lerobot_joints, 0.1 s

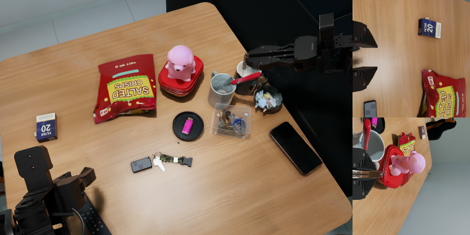R joints -24 -59 23 -79 -43 8 57, 572 -292 145, 46 78 -42, 86 -50 0, 12. L joints -8 85 -20 -143 124 26 65, 380 250 122, 50 0 -87, 0 -100 0, 35. Camera 163 61 777, 41 -12 -90, -29 -96 0
{"right_j1.pos": -24.3, "right_j2.pos": -58.6, "right_j3.pos": 23.4, "right_j4.pos": -79.1, "right_j5.pos": -42.9, "right_j6.pos": 8.3, "right_j7.pos": 57.5, "right_grip.pos": 11, "left_j1.pos": -8.2, "left_j2.pos": 84.6, "left_j3.pos": -20.2, "left_j4.pos": -142.7, "left_j5.pos": 124.2, "left_j6.pos": 26.0, "left_j7.pos": 65.2, "left_grip.pos": 32}

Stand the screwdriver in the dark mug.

{"right_j1.pos": -24.4, "right_j2.pos": -57.7, "right_j3.pos": 23.9, "right_j4.pos": -77.9, "right_j5.pos": -42.2, "right_j6.pos": 7.4, "right_j7.pos": 57.8, "right_grip.pos": 0, "left_j1.pos": -8.2, "left_j2.pos": 84.6, "left_j3.pos": -20.2, "left_j4.pos": -142.7, "left_j5.pos": 124.2, "left_j6.pos": 26.0, "left_j7.pos": 65.2, "left_grip.pos": 33}
